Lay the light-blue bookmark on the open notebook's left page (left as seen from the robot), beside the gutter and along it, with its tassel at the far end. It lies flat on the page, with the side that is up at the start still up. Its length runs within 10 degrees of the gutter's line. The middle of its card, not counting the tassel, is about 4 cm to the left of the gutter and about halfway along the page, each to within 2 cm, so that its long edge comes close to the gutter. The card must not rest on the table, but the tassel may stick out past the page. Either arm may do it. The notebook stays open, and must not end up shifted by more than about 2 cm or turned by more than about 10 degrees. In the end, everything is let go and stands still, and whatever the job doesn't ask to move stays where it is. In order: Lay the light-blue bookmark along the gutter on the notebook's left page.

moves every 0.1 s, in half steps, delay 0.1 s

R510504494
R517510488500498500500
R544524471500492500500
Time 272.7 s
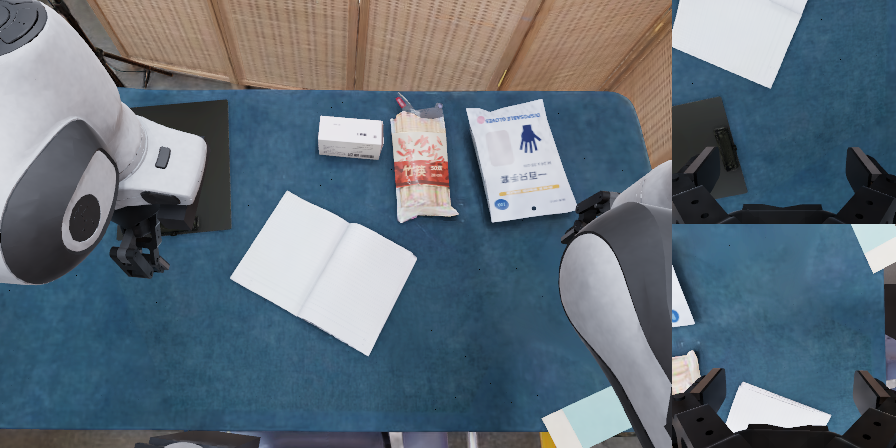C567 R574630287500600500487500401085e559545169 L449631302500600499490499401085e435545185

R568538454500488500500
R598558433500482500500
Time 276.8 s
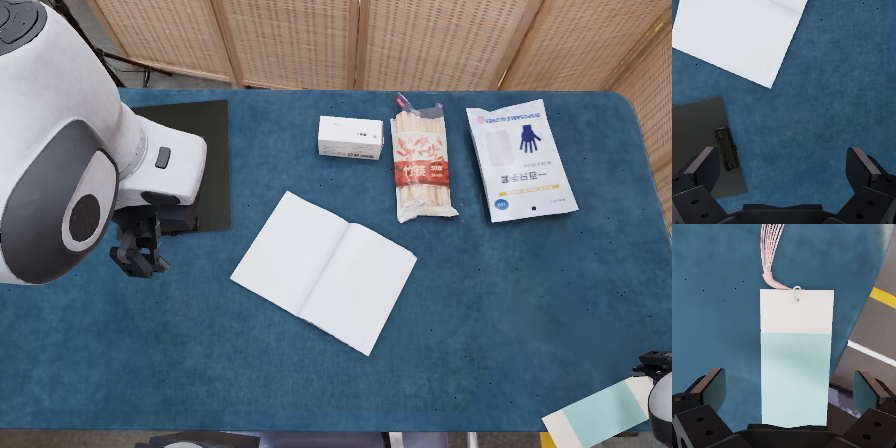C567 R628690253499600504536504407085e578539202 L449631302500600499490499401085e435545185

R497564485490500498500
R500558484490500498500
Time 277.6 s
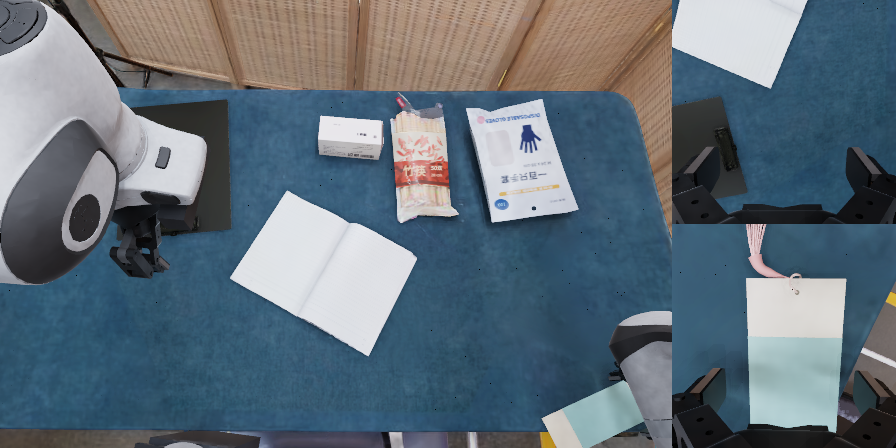C567 R627702251501600501537501407085e579543228 L449631302500600499490499401085e435545185

R506526499
R504522501
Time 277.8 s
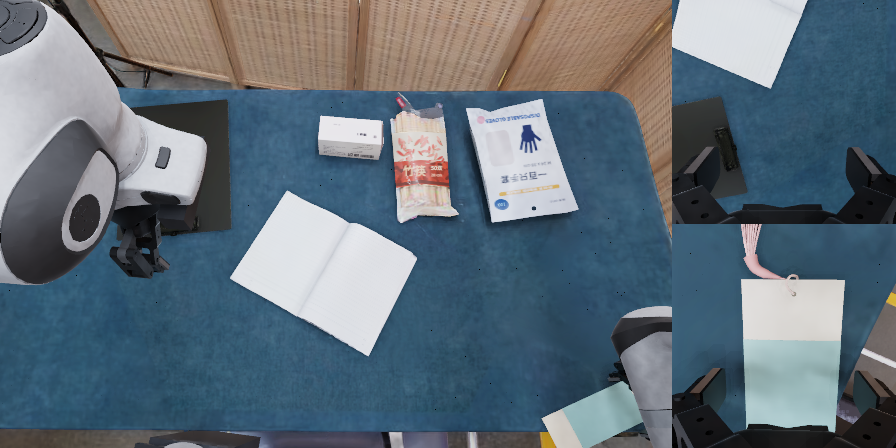C567 R627703250501600501536501407085e580544230 L449631302500600499490499401085e435545185

R504516501
R504512501
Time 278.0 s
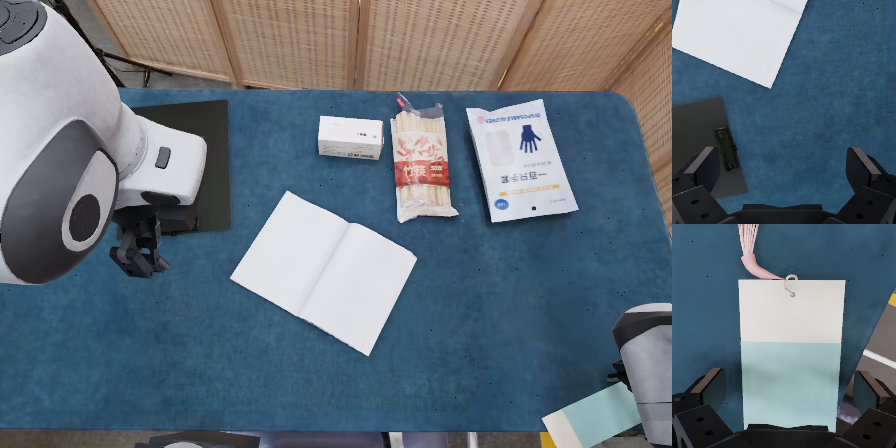C567 R627704250501600501537501407085e581545231 L449631302500600499490499401085e435545185

R503508503
R503508503
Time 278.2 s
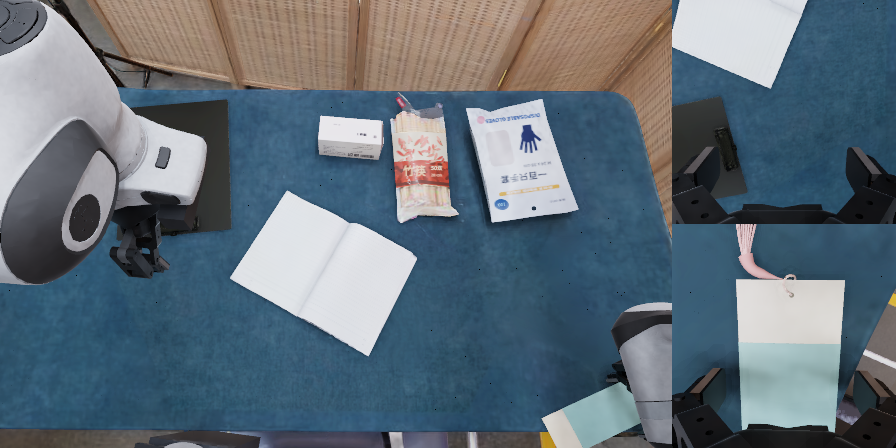C567 R627704250501600501537500407085e581545232 L449631302500600499490499401085e435545185

R501506502
R501506502
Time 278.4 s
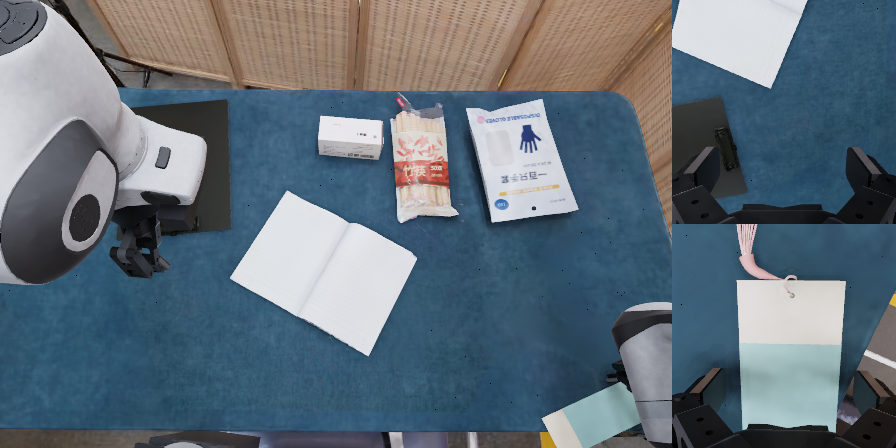C567 R627705251501600501537501407085e581545232 L449631302500600499490499401085e435545185

R502506500
R502504500
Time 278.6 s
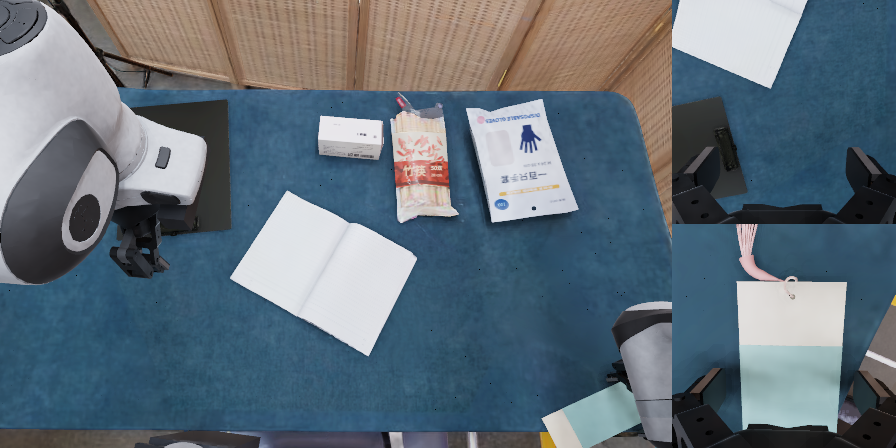C567 R628705251500600501536500407085e582545232 L449631302500600499490499401085e435545185

hold
hold
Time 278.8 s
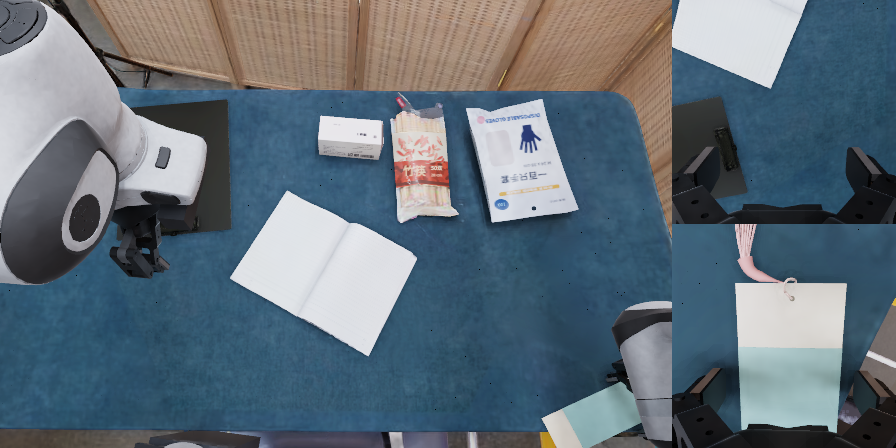C567 R628705250500600500536500407085e582546233 L449631302500600499490499401085e435545185

hold
hold
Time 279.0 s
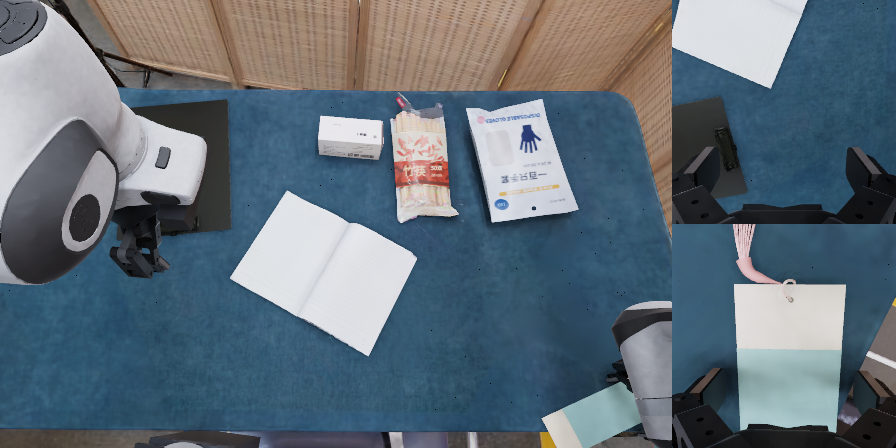C567 R628705250500600500536500407085e582546233 L449631302500600499490499401085e435545185

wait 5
R498498501500500500460
R498498501500500500460
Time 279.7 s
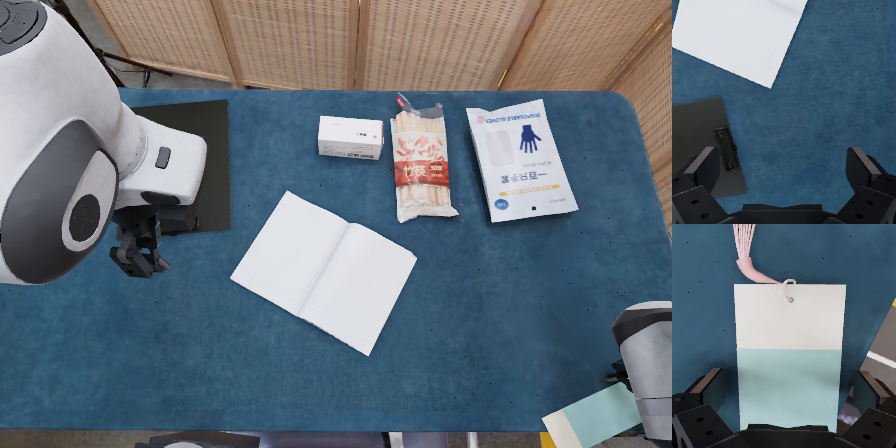C567 R628705250500600500536500407083e582546233 L449631302500600499490499401085e435545185

R498498501500500500460
R497494495500500500460
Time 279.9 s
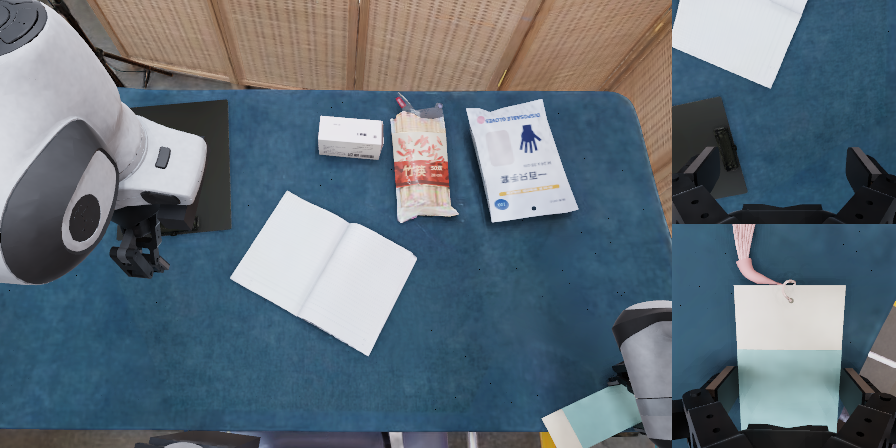C567 R628705251500600501536501407065e582545232 L449631302500600499490499401085e435545185

R500500500500500500460
R500500500500500500460
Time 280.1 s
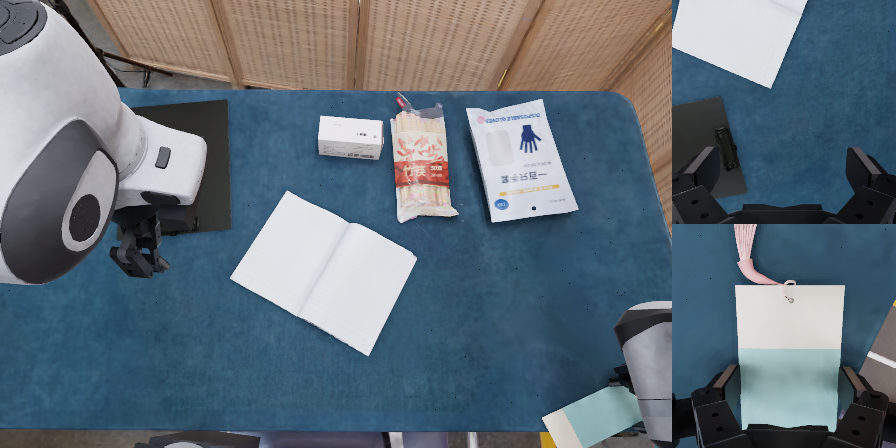C567 R628704251500600501536501407064e582545231 L449631302500600499490499401085e435545185

R500500500500500500460
hold
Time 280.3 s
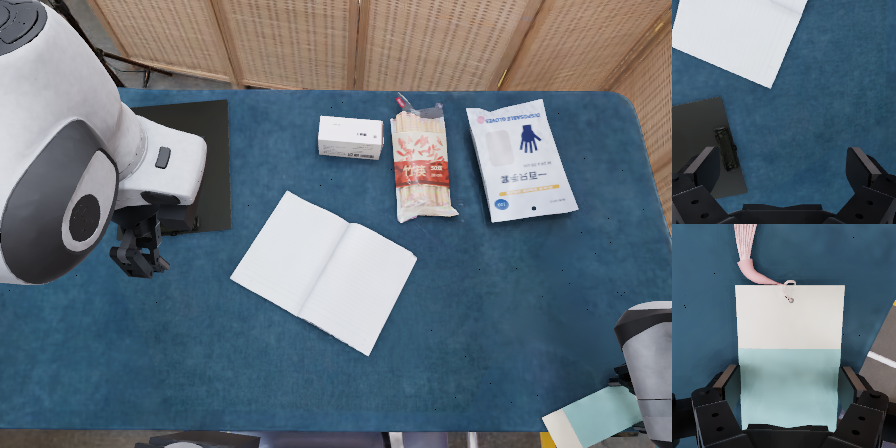C567 R628704251500600501536501407064e582545231 L449631302500600499490499401085e435545185

R500490500
R500480500
R500452500
R495426503
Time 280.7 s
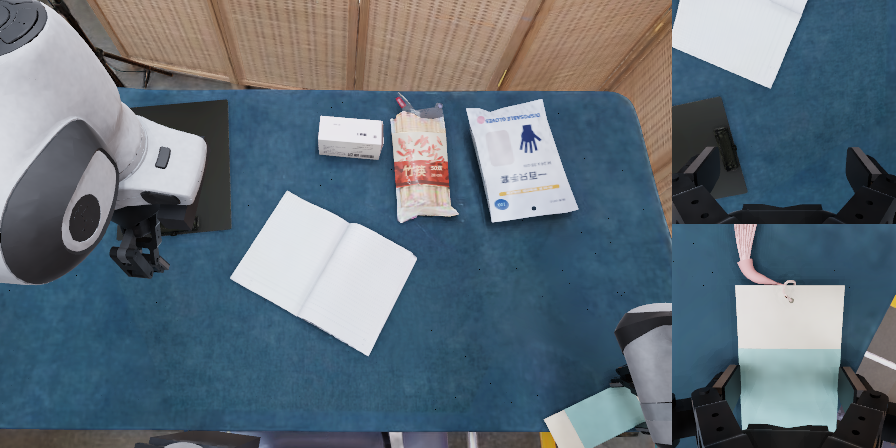C567 R630704250501600499538499407064e581545230 L449631302500600499490499401085e435545185

R467392519506500501490e468454258
R435364530509500504490e445460208
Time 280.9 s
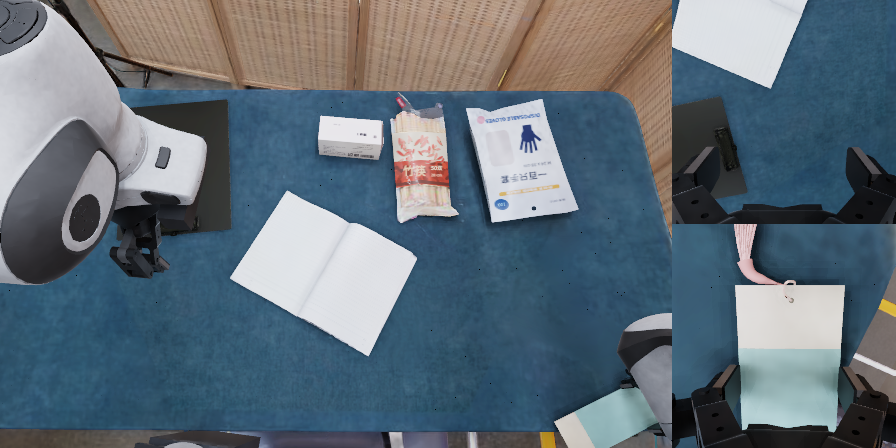C567 R633700250502600496538496408064e581543226 L449631302500600499490499401085e435545185

R391364553511494505490e435470207
R360364570512488501490e428484222
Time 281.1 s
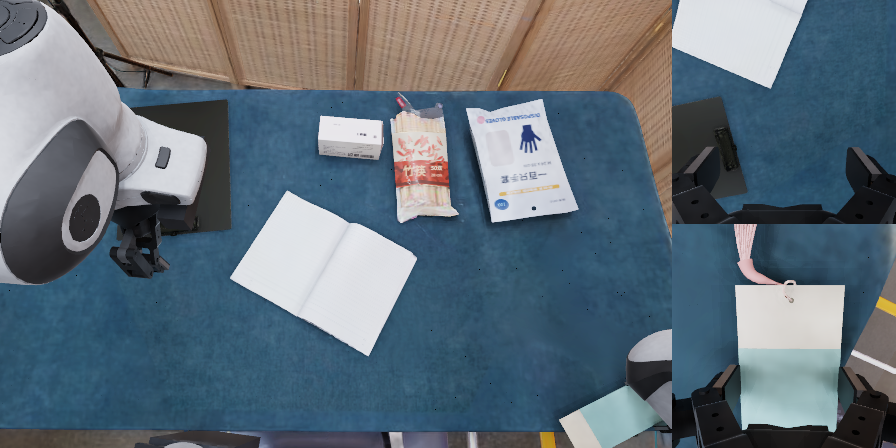C567 R629695253499600495539496408064e579540215 L449631302500600499490499401085e435545185

R343382582515486497490e434496267
R333410588515482497490
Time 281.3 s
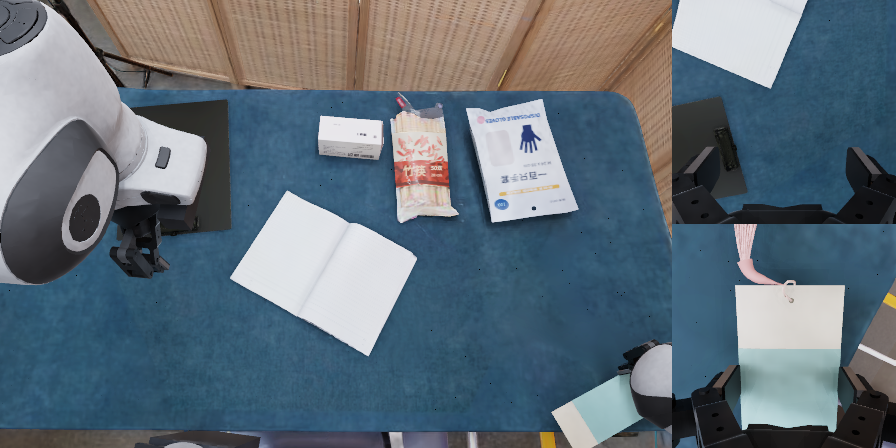C567 R620686259500600496542496409064e575539200 L449631302500600499490499401085e435545185

R333448580513480499490
R339478573506480499490
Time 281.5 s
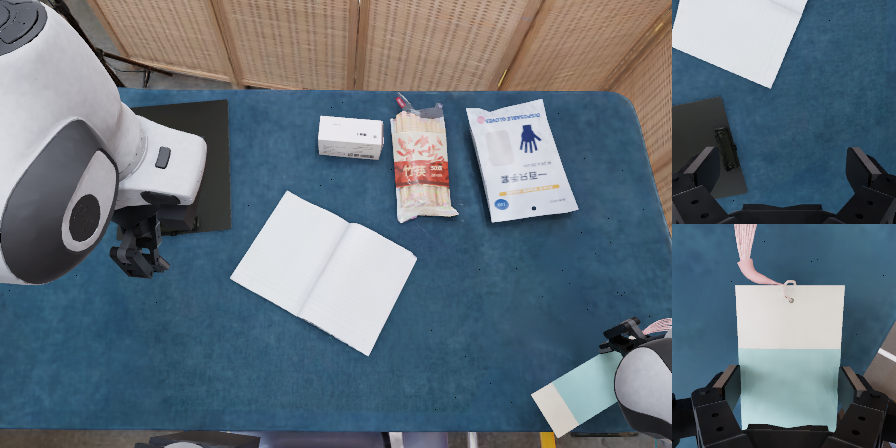C567 R609680266500600500547500412064e572539191 L449631302500600499490499401085e435545185

R343494572502480499490
R343500572502482500490
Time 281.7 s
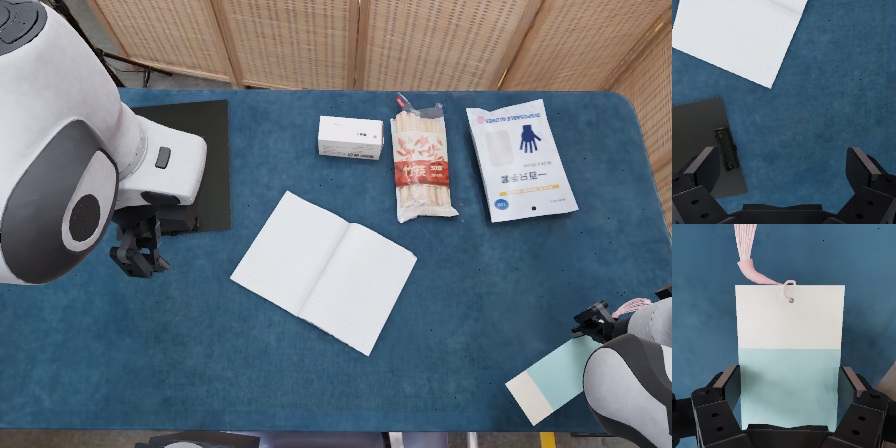C567 R598679272501600500552500415064e571539189 L449631302500600499490499401085e435545185

R345502573501482502490
R351506574501482502490
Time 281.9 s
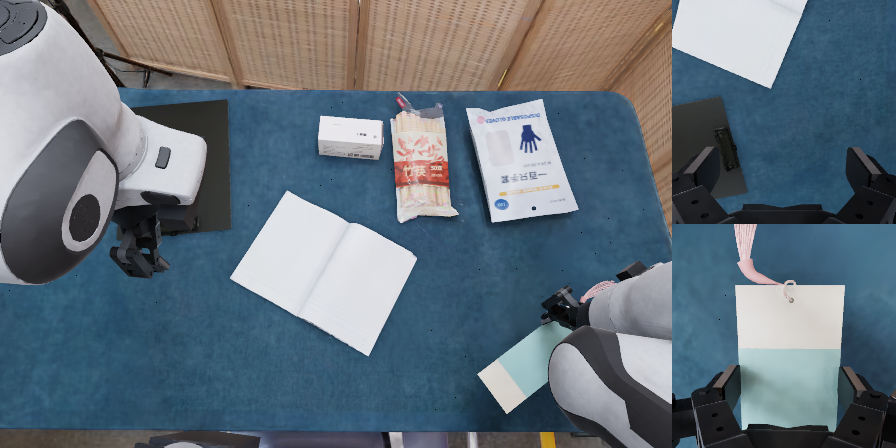C567 R587678277500600501557500418064e572539191 L449631302500600499490499401085e435545185

R359510578500484500490
R361514583500484498490
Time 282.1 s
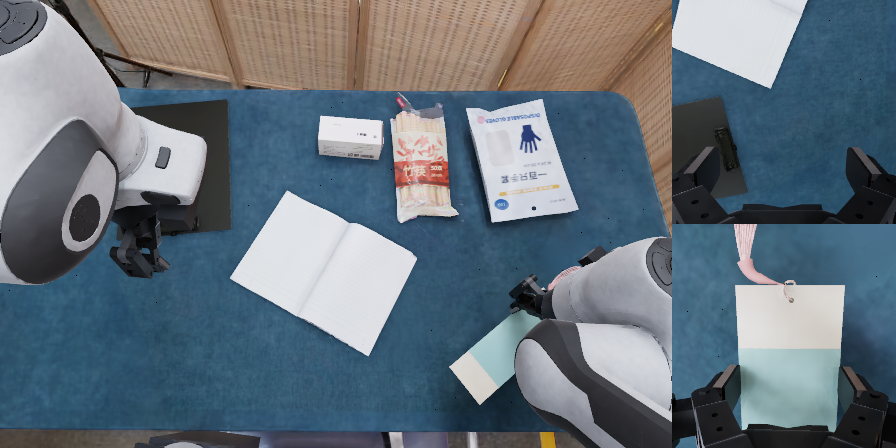C567 R576678282499600501562502421064e572539194 L449631302500600499490499401085e435545185

R363518585499484498490
R361520585499484498490
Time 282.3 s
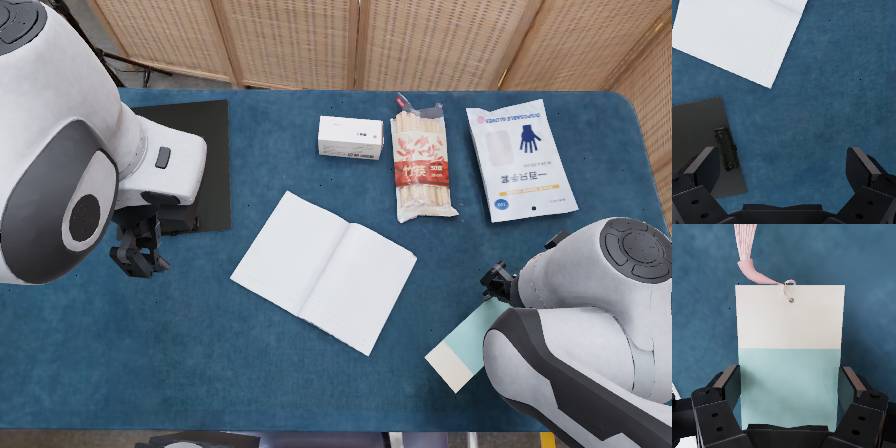C567 R565677288499600502566502425064e570538200 L449631302500600499490499401085e435545185

R361522585499484498490
R361522586499484498490
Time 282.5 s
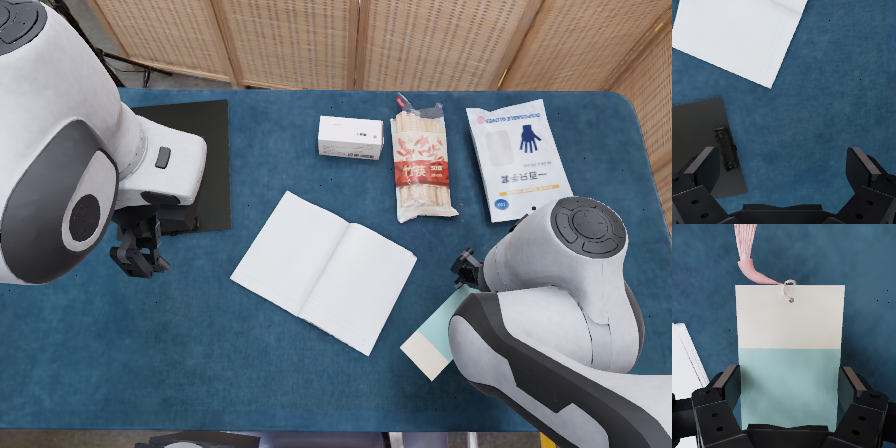C567 R555678293499600501570501428064e568538207 L449631302500600499490499401085e435545185

R361524586499484498490
R361522586499484498490
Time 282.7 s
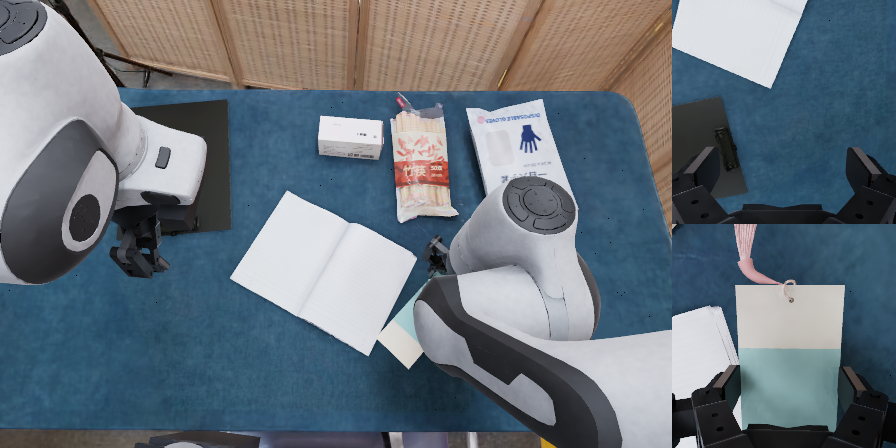C567 R545678299499600501574501432064e563538214 L449631302500600499490499401085e435545185

R359522584499484498490
R360522582499484498490
